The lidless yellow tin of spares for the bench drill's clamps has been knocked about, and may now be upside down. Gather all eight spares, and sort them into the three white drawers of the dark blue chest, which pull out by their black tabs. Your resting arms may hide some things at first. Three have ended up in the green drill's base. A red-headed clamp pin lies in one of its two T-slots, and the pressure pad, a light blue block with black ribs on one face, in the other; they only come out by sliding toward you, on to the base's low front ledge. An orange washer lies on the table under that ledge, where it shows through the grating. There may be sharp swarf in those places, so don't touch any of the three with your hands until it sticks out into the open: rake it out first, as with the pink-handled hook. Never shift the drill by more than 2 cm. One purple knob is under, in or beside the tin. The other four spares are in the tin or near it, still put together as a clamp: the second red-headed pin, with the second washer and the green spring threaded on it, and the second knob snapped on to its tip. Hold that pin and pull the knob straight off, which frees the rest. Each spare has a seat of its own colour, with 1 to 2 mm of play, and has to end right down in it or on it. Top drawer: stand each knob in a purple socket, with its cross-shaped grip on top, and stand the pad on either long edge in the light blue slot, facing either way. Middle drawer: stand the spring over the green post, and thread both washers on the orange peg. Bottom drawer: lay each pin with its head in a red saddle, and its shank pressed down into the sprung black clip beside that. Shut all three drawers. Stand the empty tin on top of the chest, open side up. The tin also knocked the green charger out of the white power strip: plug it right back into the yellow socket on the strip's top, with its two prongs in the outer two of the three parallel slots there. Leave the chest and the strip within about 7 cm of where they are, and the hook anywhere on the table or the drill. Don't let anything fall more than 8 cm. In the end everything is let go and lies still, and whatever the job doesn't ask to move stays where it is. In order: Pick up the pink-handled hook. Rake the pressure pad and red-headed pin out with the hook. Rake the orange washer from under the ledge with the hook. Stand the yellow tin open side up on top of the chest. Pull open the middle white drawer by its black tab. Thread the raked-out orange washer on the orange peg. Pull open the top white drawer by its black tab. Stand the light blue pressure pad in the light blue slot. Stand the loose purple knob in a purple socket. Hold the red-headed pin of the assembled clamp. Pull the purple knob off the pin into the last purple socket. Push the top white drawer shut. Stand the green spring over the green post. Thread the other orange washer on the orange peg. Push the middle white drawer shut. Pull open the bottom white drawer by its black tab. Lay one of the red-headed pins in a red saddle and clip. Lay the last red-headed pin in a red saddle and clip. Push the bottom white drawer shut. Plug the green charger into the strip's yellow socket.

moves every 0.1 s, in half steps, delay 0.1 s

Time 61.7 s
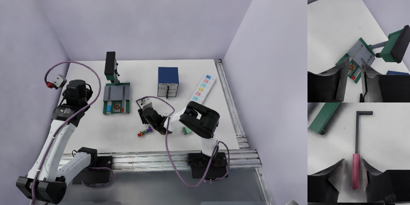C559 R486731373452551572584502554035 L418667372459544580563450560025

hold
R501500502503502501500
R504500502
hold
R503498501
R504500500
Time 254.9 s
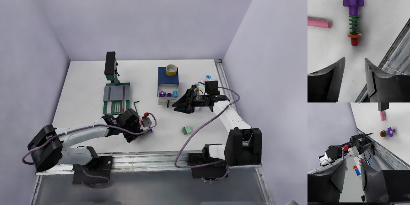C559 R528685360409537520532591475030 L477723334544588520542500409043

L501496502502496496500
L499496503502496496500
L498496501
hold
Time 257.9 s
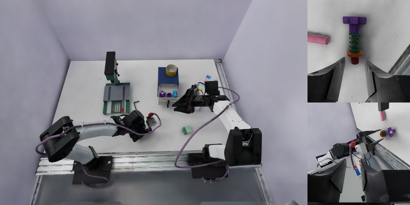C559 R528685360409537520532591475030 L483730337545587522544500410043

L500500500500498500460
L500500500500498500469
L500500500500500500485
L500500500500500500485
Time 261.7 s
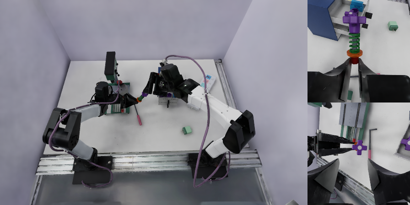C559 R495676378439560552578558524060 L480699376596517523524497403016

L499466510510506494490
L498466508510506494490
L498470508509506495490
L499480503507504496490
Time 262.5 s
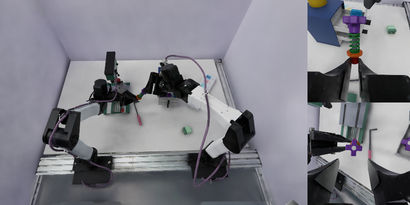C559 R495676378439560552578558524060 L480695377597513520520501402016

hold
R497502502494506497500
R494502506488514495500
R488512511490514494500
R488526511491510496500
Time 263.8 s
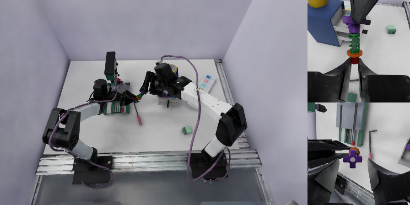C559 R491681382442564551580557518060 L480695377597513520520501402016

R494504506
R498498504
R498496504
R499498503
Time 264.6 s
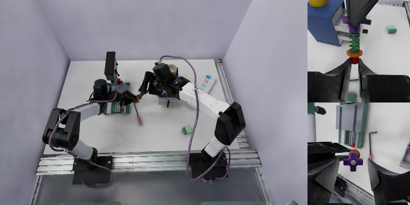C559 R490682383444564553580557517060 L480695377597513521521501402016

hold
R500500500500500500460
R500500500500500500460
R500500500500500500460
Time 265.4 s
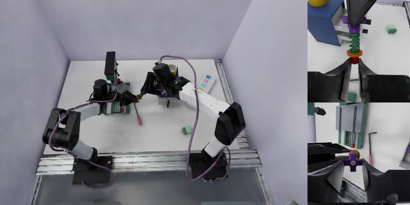C559 R490682383444564553580557517037 L480695377597513521521501402016

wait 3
R509490504
R518482508
R524474509
R526468506
R532464507 L502506499
R537460509 L500510500
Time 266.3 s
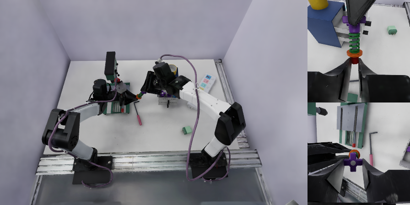C559 R490680383443564552580557517037 L480693377597512520520503402016

R534464511 L500514500495500503490
R530466513 L498516501493498504490
R527466515505504501490 L497518502493496504490
R528466516507504501490 L496518505493496504490
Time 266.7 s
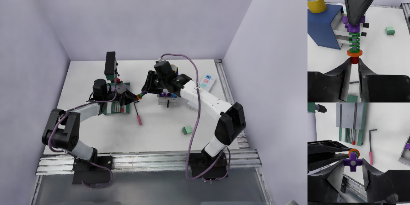C559 R491679382443566549580557516037 L481693376598511519518503402016

R526466517508504502490 L496516505493496504490
R526466517508504502490 L496516505493496504490
R523466517508504502490 L494516506493496504490
R522468515510504501490 L493518504493496504490
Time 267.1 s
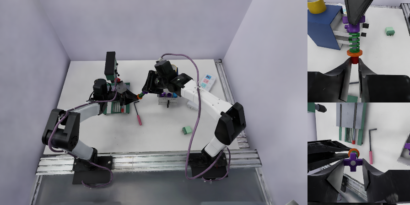C559 R492679382443566548580558516037 L481692377598511518518504402016

R519472512509504500490 L492522502493496504490
R516476512509504500490 L491524500490494503490
R516476512509506500490 L491524500490494503490
R516476512510506501490 L491524500490494503490
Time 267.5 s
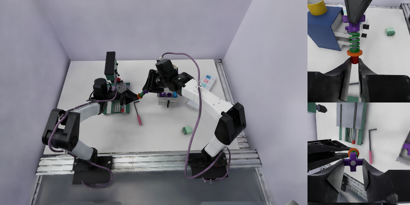C559 R494676385444565551580557516037 L480694377597513521521501402016

R500494496 L499510498
R484520484496494498490 L506494499506504499490
R480538486491494496490 L506486499510506497490
R484542488491494496490 L506486499510506497490
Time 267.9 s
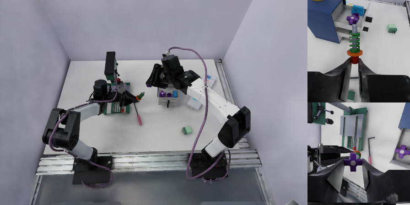C559 R497670386444560557580558517037 L479696377596516522523497403016

R485540490491496496490 L506486499508506498490
R491536492491496496490 L506486499508504498490
R494528494492498498490 L505488497505504497490
R499516494 L505490497505504497490
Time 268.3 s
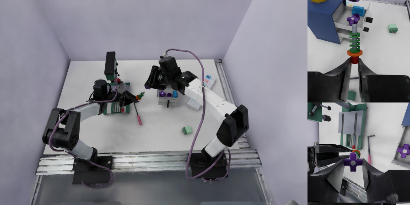C559 R495674386444563554581557517037 L480696378596515522523499403016

R500506496 L503492498
L502496496
R499494498
R499494498
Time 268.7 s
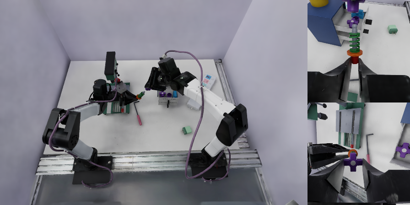C559 R495676385445564553581556516037 L480695377597513521521502402016

R499494498
R500494500
R500494500
R500494500
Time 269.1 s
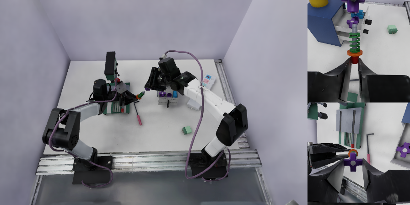C559 R495676385444564553581557516037 L480695377597513521521502402016

R500494500
R500494500
R511486503507486496490
R521478504513470490490
R531476505519456485490
R538472510524450482490
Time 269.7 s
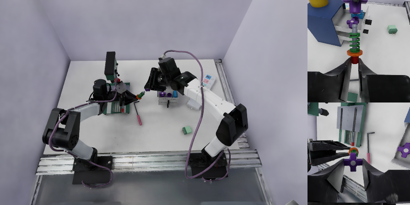C559 R496675384441564549580555524037 L480695377597513521521501402016

R541478511526446481490
R538492506524442477490
R536506503523440475490
R536514503523438475490
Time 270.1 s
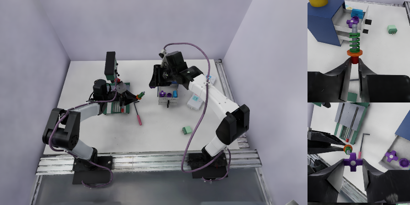C559 R501672386435563542575545548037 L480695377597513521521501402016

R538518502523438475490
R538516502524438477490
R536518503524438477490
R538520502523438480490
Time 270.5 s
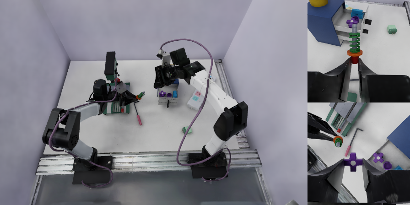C559 R506675387432567531564532570037 L480695377597513521521501402016

R538524502523438480490
R539528501521438481490
R538532499521438481490
R538534499521438481490
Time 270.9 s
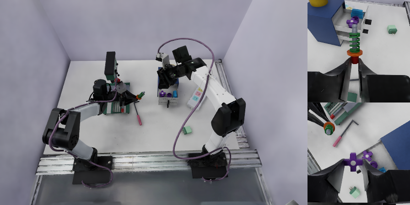C559 R512679388432570521546519587037 L480695377597513521521501402016

R540540498521438481490
R540542498521438481490
R538550499518440483490
R534550499516446484490
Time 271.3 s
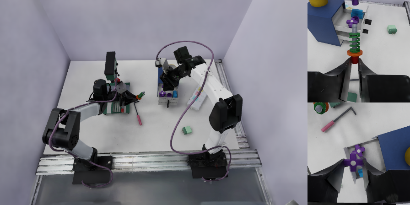C559 R517686389435576510523506597037 L480695377597513521521501402016

R530546499514452488490
R521530497508466493490
R519528494504476495490
R518530492499484498490
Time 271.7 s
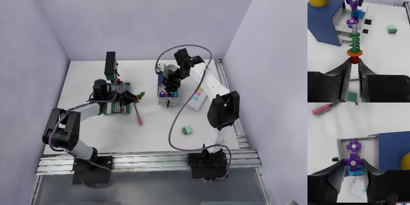C559 R520690390438578506506498600037 L480695377597513521521501402016

R517536490496488498490
R515534489495490499490
R512530493493494499490
R511528496494496501490
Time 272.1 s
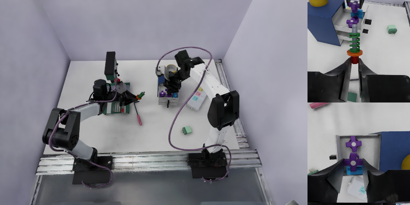C559 R521693390439579504502496600037 L480695377597513521521501402016

R513532495493496499490
R512538493491498500490
R510532494491498500490
R509526492491498500490
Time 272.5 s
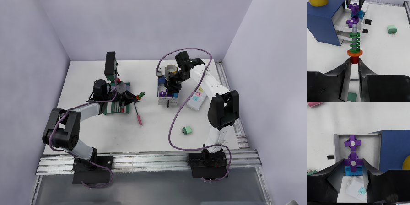C559 R522696390439579505502496600037 L480695377597513521521501402016

R509520492491498500490
R508520491491498500490
R508520491491498500490
R508520491491498500490
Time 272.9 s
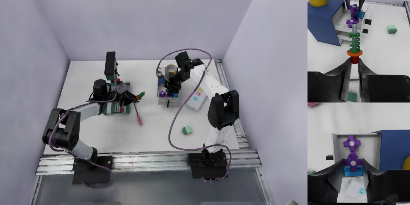C559 R522696391439579505502496600037 L480695377597513521521501402016

R508516491491498500490
R504512491494496501490
R500506488496496500490
R499500489
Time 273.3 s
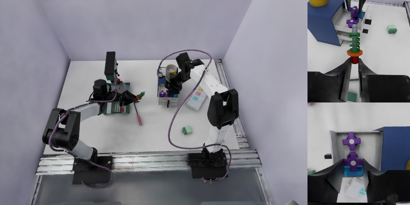C559 R523698390439579502502498600037 L480695377597513521521501402016

R500498491
R500498496
hold
hold
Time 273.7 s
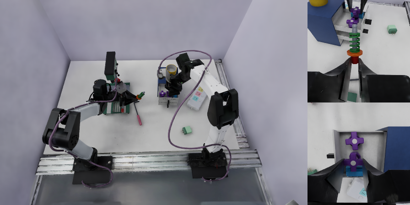C559 R523698389439579501501500600037 L480695377597513521521501402016

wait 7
R500502504
R503506505
R503506505
R503506505
R503506505
R503506505
R503506505
R503506505
R502504503
R502504503
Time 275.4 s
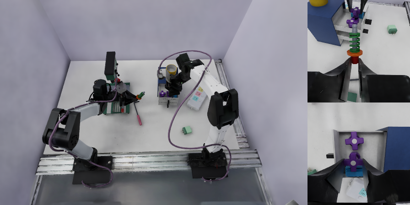C559 R523699390439579501500499600037 L480695377597513521521501402016

hold
hold
hold
hold
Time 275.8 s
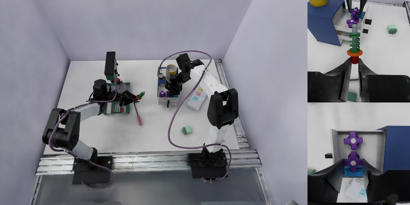C559 R523699390439579501501499600037 L480695377597513521521501402016

hold
R500502500
R502506499
R502510499
R500512500
R499512503
